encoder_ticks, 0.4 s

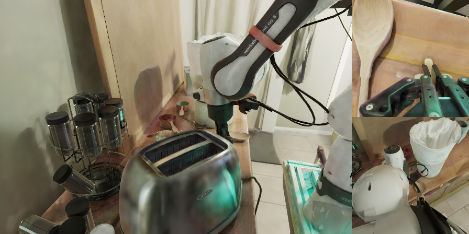R joints -43 -17 29 -161 5 139 -35, 318 -105 17, -14 -5 -99, -29 96 -1, 8. Camera 272 532 426, 28 -86 -43, -95 -30 -2
1559,1856,2383,214,2101,3628,1647,8

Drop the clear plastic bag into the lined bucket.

1561,1889,2389,234,2107,3648,1660,0
